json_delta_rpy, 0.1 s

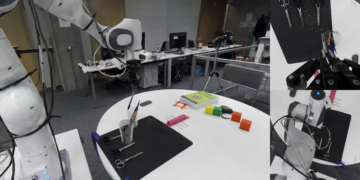R 473 91 288, 3 6 -100, 9 99 6, 10. Camera 132 -586 579, 42 83 -37, 89 -46 -3

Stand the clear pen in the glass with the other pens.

{"arm": {"position": {"x": 4.8, "y": 10.5, "z": 0.4}, "rotation": {"roll": 0.1, "pitch": -0.6, "yaw": 4.0}, "grip": 0.00}}
